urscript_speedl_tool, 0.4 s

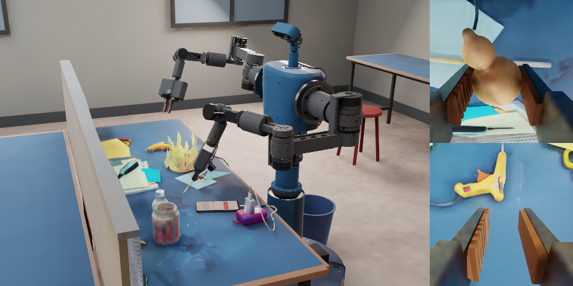R -235 656 2269, -26 88 -40, -84 0 55, 19. L -75 771 1731, -40 91 9, -22 0 -98, 31. Camera 828, 0 34 94, 100 0 0

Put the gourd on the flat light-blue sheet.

speedl(in_tool([0.000, 0.000, 0.000, 0.00, 0.00, 0.00]), a=5) # right
rq_move(179) # right
speedl(in_tool([0.010, -0.113, -0.008, 0.01, -0.04, 0.02]), a=5) # left
rq_move(158) # left
